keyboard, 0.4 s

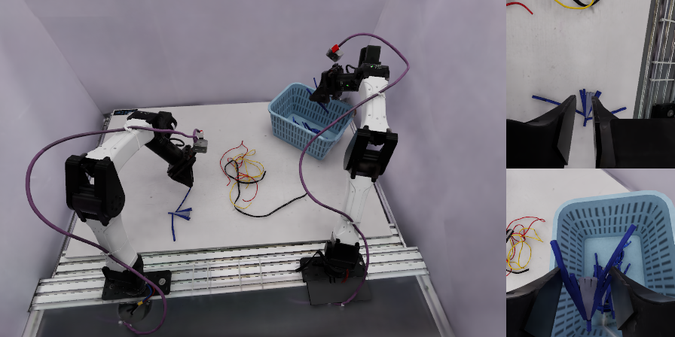R 217 612 744, -76 41 50, 60 18 78, 52. L -217 733 456, 63 75 -21, 14 -37 -92, 20. Camera 864, -1 82 57, 100 1 0

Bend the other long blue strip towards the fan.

R> d14 f45 w10 q1 l10 x7 L> a26 f17 s16 i6 e6 j14
